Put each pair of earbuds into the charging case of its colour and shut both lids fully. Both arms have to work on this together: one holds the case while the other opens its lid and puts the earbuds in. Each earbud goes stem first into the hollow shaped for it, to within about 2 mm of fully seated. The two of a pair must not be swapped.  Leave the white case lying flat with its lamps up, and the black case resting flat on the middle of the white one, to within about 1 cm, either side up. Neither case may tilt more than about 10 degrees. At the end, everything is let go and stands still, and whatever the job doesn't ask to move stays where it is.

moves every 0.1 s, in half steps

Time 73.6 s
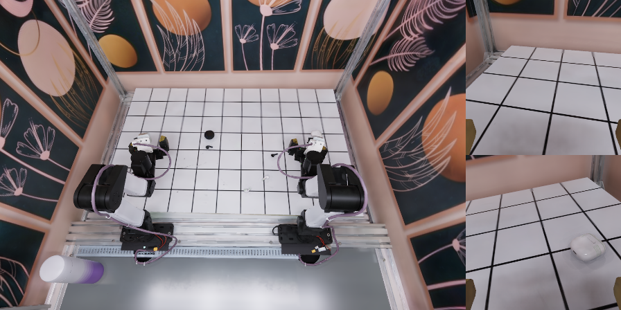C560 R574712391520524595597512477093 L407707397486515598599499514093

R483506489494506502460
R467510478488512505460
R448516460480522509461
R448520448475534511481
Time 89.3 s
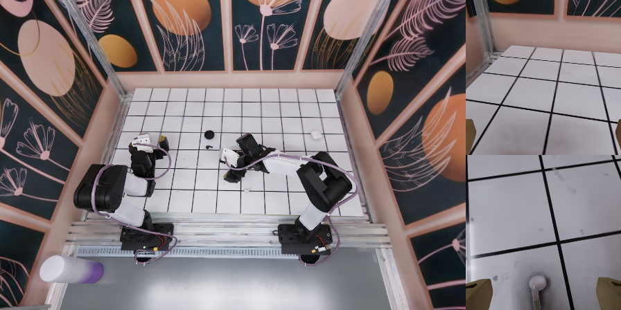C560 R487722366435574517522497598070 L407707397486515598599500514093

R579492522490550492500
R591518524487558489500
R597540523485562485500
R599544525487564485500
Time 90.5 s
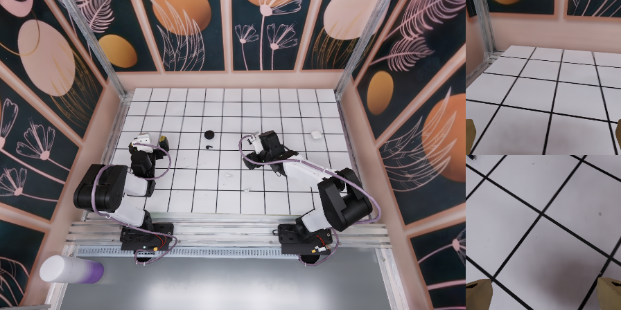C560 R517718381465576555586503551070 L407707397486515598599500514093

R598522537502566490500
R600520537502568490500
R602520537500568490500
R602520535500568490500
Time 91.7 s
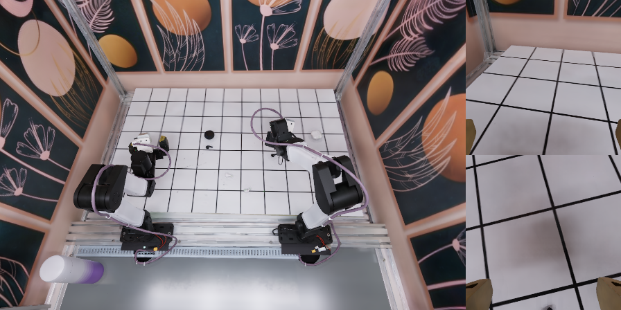C560 R549717399516575564595506469070 L407707397486515598599500514093

R607526515491568486500
R605526513489568486500
R605526511489568484500
R604526507487568485500
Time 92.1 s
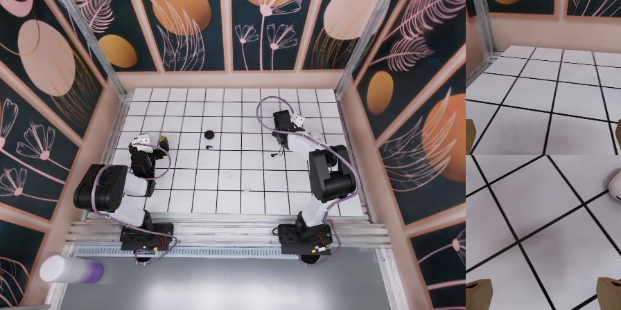C560 R559717405533575557582507443070 L407707397486515598599500514093

R606528501487566485500
R608530499485566485500
R606530495483566485500
R604530495483566485500
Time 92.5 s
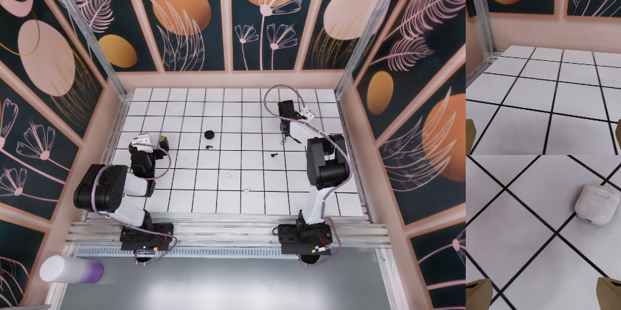C560 R570717411546576546563509423070 L407707397486515598599500514093

R598532489481564485500
R591536482481558483500
R581538472479550483500
R564536463477536483500
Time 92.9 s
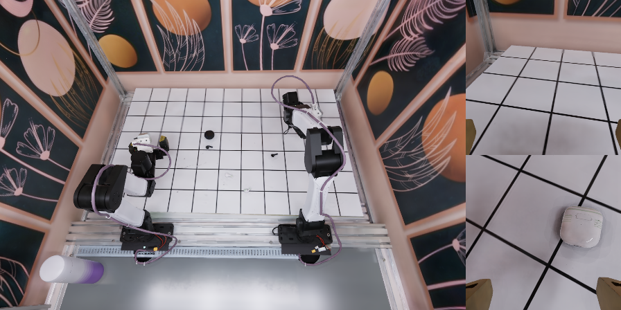C560 R579717415554577534542510410070 L407707397486515598599500514093

R556534463477530483500
R555534467477526483500
R555534471479526483500
R555536471477524481500
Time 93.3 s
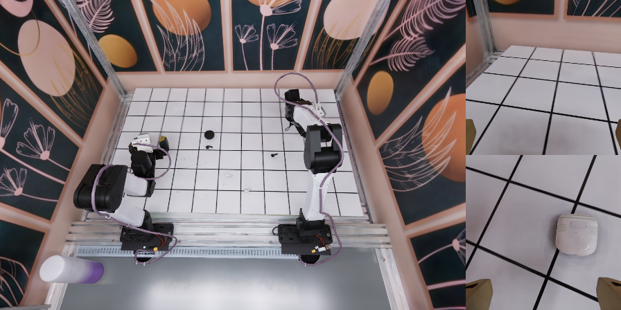C560 R582718417556577529533511406070 L407707397486515598599500514093

R553536467477524481500
R551534470477522481500
R551534470477522483500
R549532468477518483500
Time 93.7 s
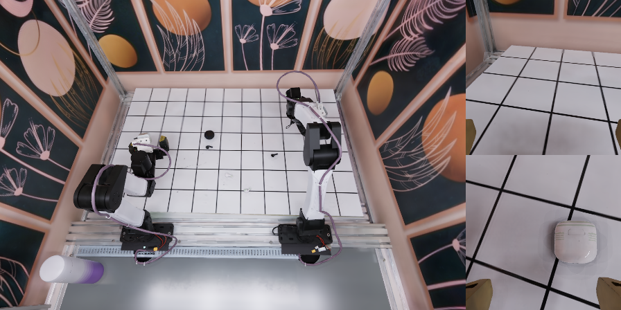C560 R584719418558578525526511404070 L407707397486515598599500514093

R542532464477514483500
R536532460475510481500
R534532462475508481500
R534530464475508481500
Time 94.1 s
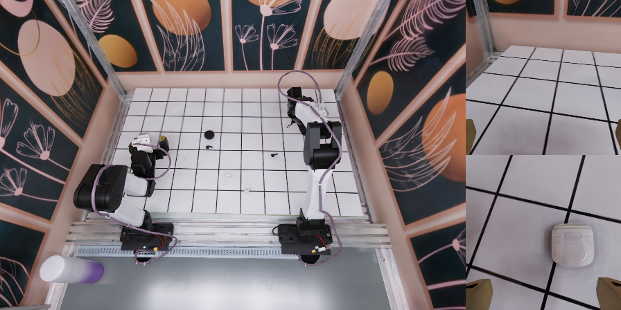C560 R585719417558578523524510403070 L407707397486515598599500514093

R534530466477508481500
R531526471479506483500
R523512477487504487500
R515500487494502490500
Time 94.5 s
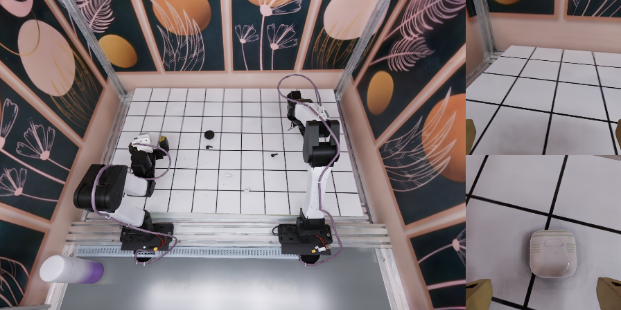C560 R589723414563576515521501402070 L407707397486515598599500514093

R508496494498502494500
R504498496
R500500498
R498502500
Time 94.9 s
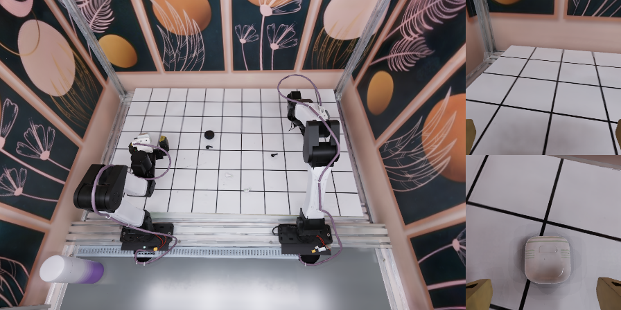C560 R590722413565574513521499402070 L407707397486515598599500514093

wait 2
R508518502
R518530501
R518532501
R520540503
R514538507
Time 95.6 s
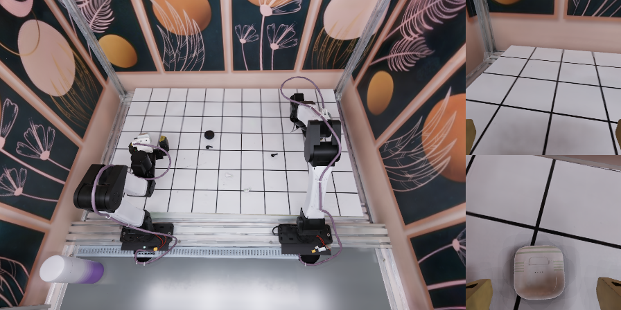C560 R593725412566574511518499402070 L407707397486515598599500514093

R512538509500494502500
R510534510500494502500
R506526510500494502500
R500520508500494502500
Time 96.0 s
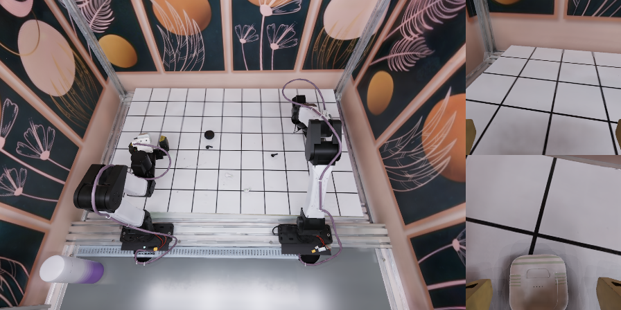C560 R595728413566574511518499402070 L407707397486515598599500514093

R496522506500494502500
R494526504500494502500
R494526504498494502500
R494530504498494502500
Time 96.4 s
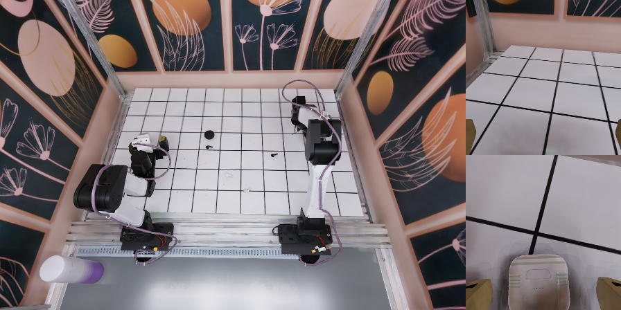C560 R596730413566574511518499402070 L407707397486515598599500514093

R494530504500494502500
R494526504500494502500
R494522504500494502500
R494516508500494502500
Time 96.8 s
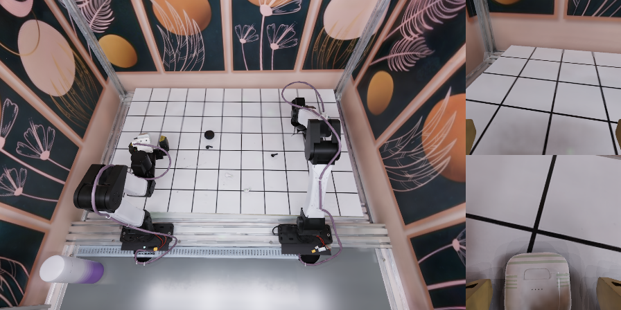C560 R596732413566574512518499402070 L407707397486515598599500514093

R494514506500494502500
R494514504498494502500
R494514504498494502500
R496512504
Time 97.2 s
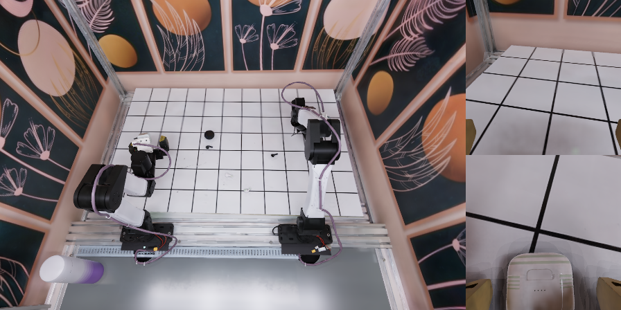C560 R596732413566574512520499402070 L407707397486515598599500514093

R496510502
R496506502
R496504500
R496502500
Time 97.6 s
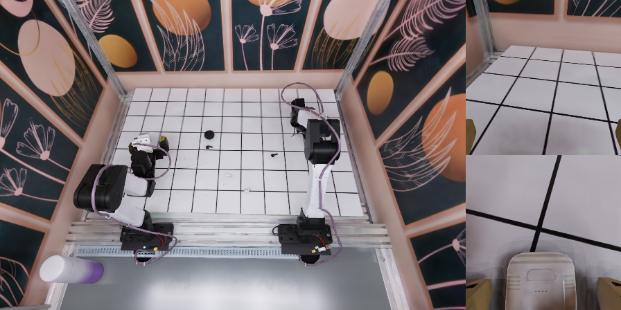C560 R595733413566574513521498402070 L407707397486515598599500514093

hold
R498500500502500502461
R500500500500500502461
R500498500500500502479
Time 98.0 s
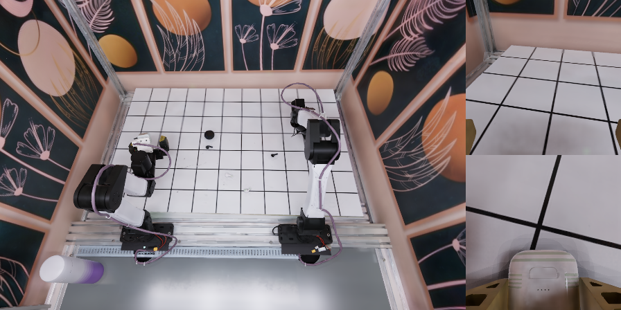C560 R595734413565575513521498402045 L407707397486515598599500514093

R498498500500500502487
R498498500500500502487
R498498502500500502487
hold
R498498502
R498498504
R498498504
R498498504
R498498504
R498498504
R498498502
hold
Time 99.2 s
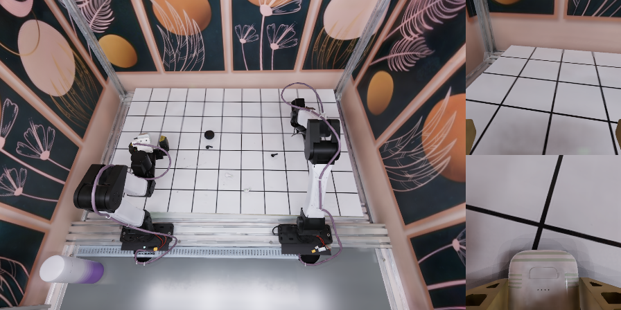C560 R595734414565575513521499402045 L407707397486515598599500514093

hold
hold
R498476498 L512496495496506502460
R494456498 L524494491492514506460
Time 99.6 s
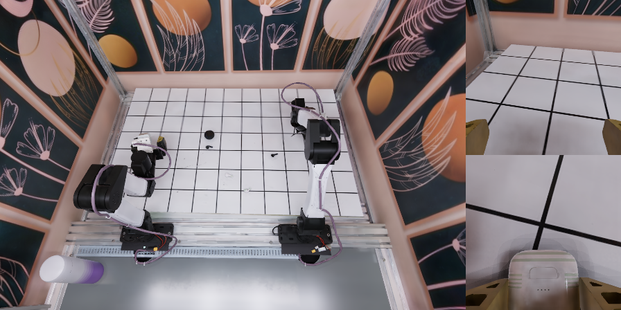C560 R595734414564576513521499402045 L407707397487516598599500514064

R474438491504490508490 L539488484484524511460
R457420484509480514490 L555484481479536515460
R461420484511480512490 L551496486479534513460
R445428483515470513490 L557504485473538517474
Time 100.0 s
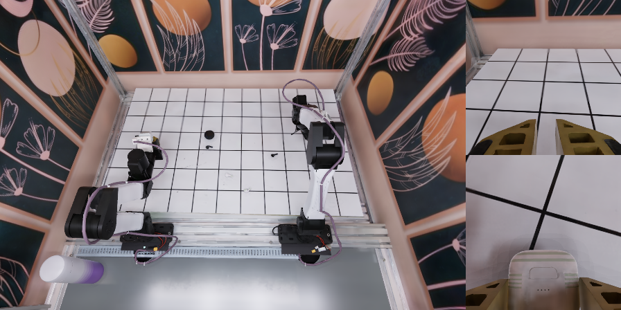C560 R590726412556580519528504404045 L411702395497520598600505502004

R431448481513464517490 L565512481467542520492
R419470474513456519490 L575500474465548522500
R413468486519454521490 L581492472467552522500
R412466494525452523490 L581498468463554522500
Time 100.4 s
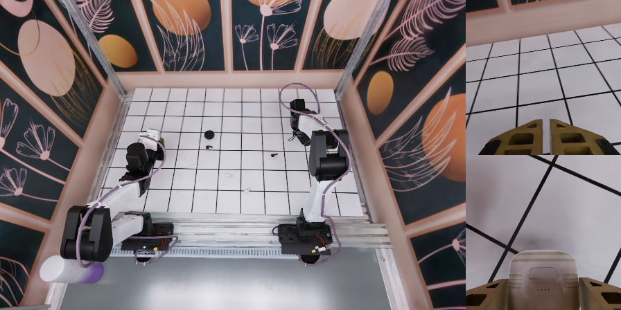C560 R578724405541586530545510411045 L421699393514532594597512481000

R412466500527452523490 L578508464461554522500
R414466502529450521490 L578508458461554522500
R412468502531450521490 L578502456463554522500
R412466502533448518490 L576494454465554522500
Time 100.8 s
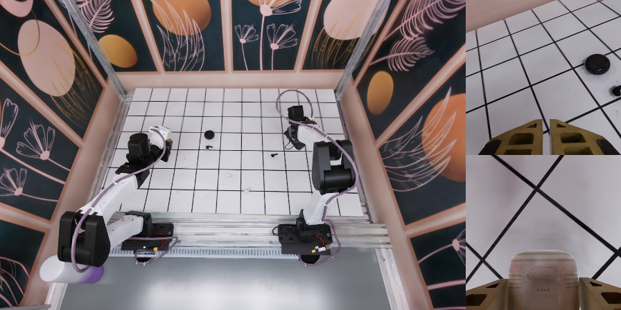C560 R566724401521588543561522424045 L431698389531549581589517457000

R412464504533448518490 L574492454467554522500
R412462506535448518490 L572496453465552522500
R414460506537448518490 L572504451461552522500
R414460502539448518490 L570504447461552522500
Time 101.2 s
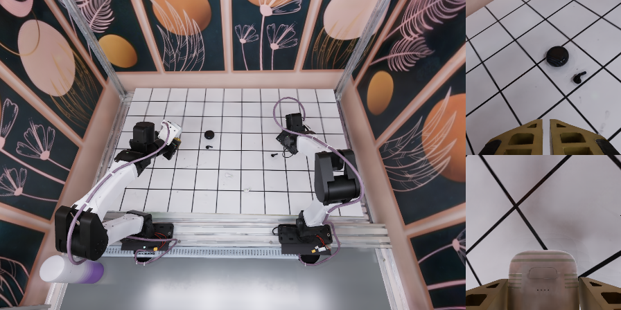C560 R554723398500585553574535442045 L442694386542563565574517435000

R412458502541446518490 L568500447463552522500
R410456504541446518490 L565500445463552522500
R410454504543446516490 L563498443463552520500
R410450504545446516490 L561496441461552520500
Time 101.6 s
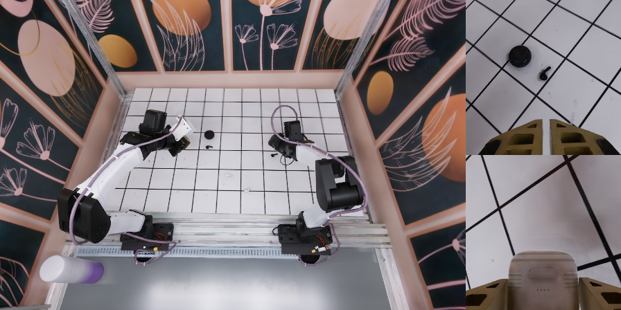C560 R542723395479579558581547465045 L453692382548576545555514418000

R410448502547446516490 L561496439461552520500
R410446502549446516490 L557500439461552520500
R410444500549446518490 L553506435461552520500
R412442498551446518490 L535534442467538516500
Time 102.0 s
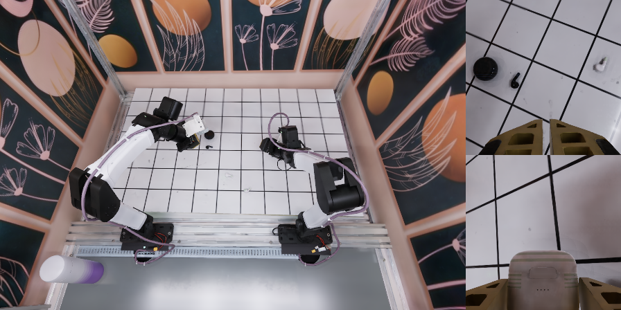C560 R531723392459570559582556491045 L463691379548585523534506406000

R412440496551448518490 L524558449474524509500
R412442494553448518490 L508552456480514505500
R412446492551448516490 L504538466484510503500
R413454490551448516490 L507518478490508500500
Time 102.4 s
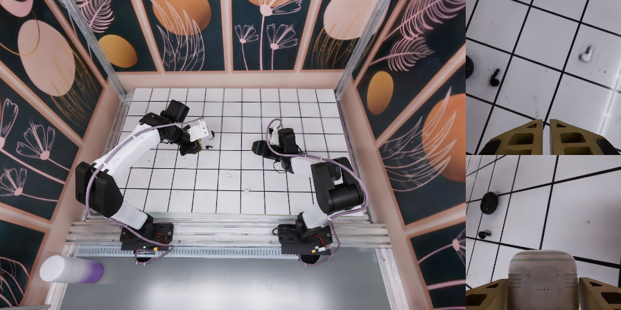C560 R519719390440556557576562519045 L464696376545588515529502404000

R415462488549448516490 L507512480492508498500
R415466482549448516490 L507512480492508498500
R417462482551448516490 L507512482492506498500
R417456480553448518490 L505512482492506498500
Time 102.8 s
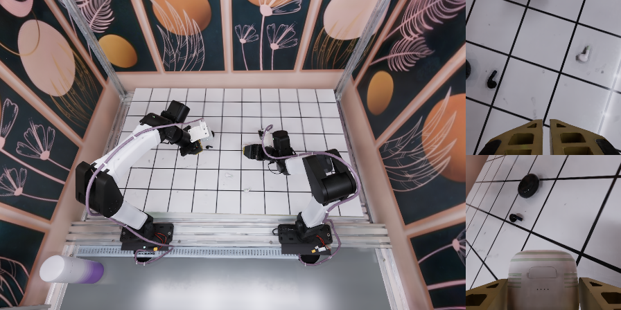C560 R508719388425545548565562544045 L464696375546588514527501404000

R419454478555448517490 L503510486492504500500
R419452476555450519490 L500508490494502500500
R419450476557450519490 L498504492
R419446478557450521490 L498502494
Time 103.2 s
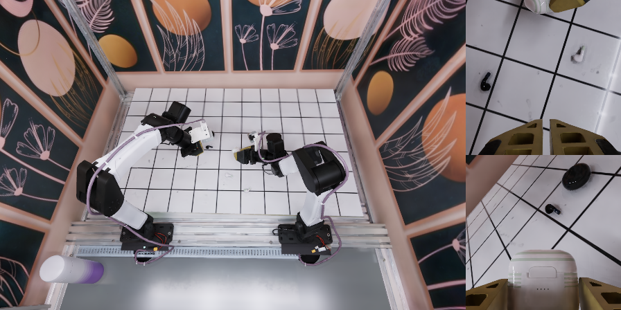C560 R497719383413534535549558565045 L465697374547587511525499403000

R421442482559452521490 L496502494
R421440484561452523490 L496502496
R421444480561452523490 L498500498
R423450478559452523490
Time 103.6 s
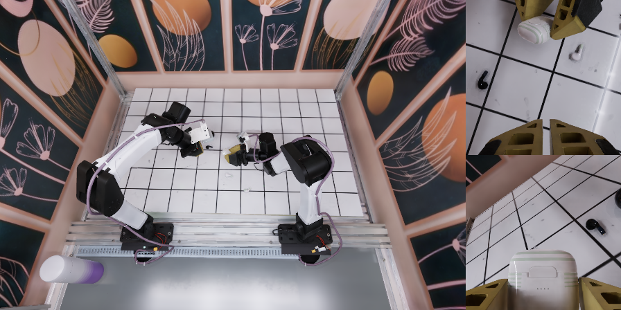C560 R487717382405523522531549581045 L465697373547588510525498403000

R425454474559454523490
R429456471557454525490
R430456469557454525490
R436458469555458523490
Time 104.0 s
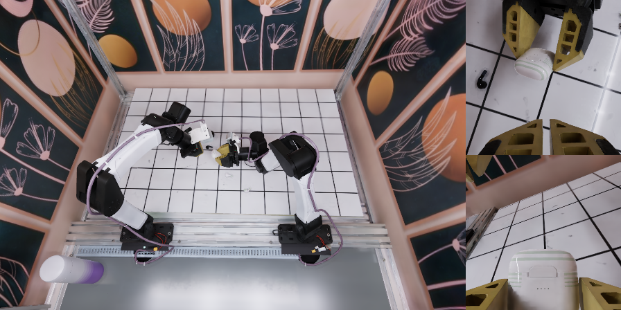C560 R475715379401511501505532594045 L465697373547588510525498403000

R445460471551462522490
R455466472543468520490
R471474479533478516490
R475478481529482515490
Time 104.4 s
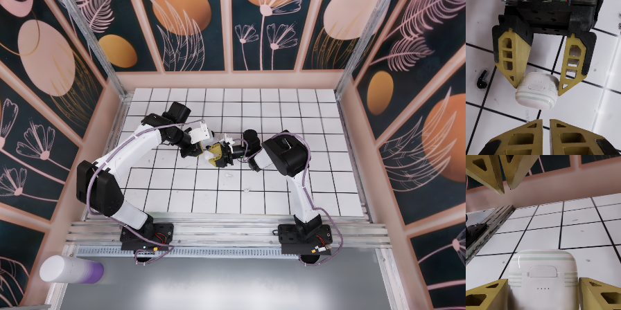C560 R469712376401505488490519598045 L465697373547588510525498403000

R477480481527484513490
R475480483527484513490
R475482483525484513490
R477484485525486511490
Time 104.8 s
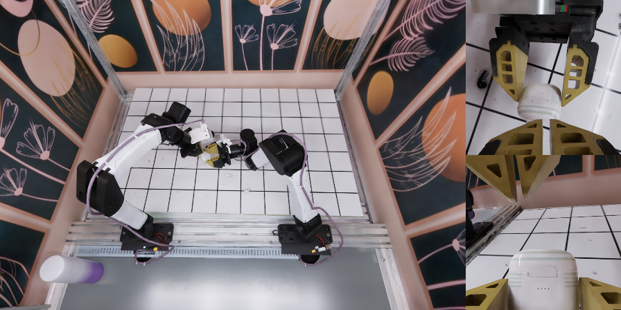C560 R466711375402503482482512598045 L465697373547588510525498403000

R477486485523486511490
R479486485523488511490
R485490487516490509490
R491492488514494507490
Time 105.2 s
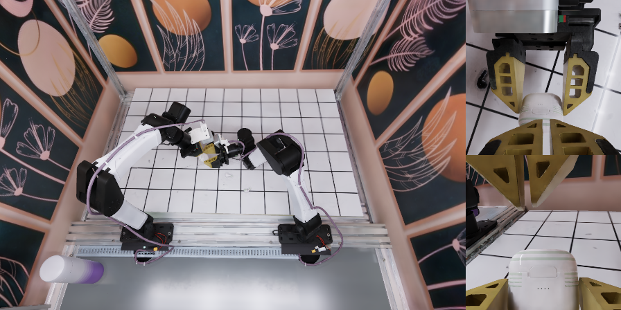C560 R463711374403502478478507597045 L465697373547588510525498403000

R496490492512496507490
R494488494512498507490
R494488494512498507490
R494490494510498506490
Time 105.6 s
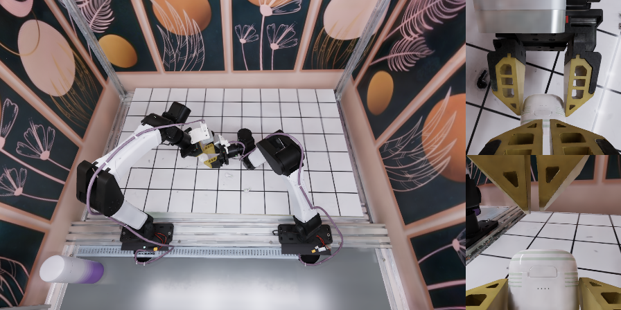C560 R463710373403501476476504597045 L465697373547588510525498403000

R496494496508498504490
hold
hold
hold
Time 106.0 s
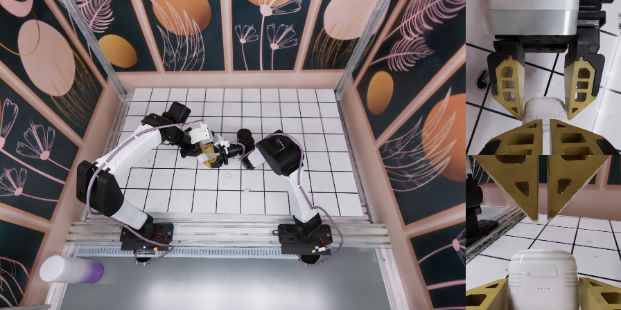C560 R463709373403500476476500597045 L465697373547588510525498403000

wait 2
L508518502
L514536505
L510542504
L498546502
